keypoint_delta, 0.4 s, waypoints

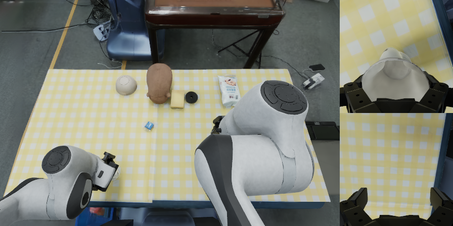R 145 566 127, -8 100 -2, 5 -1 -100, 85. L -257 771 68, 6 100 -1, -39 2 -92, 67. Camera 867, 0 92 40, 100 0 0

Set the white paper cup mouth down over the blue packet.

R427523549453491499450492499 L447445536613475487590465485
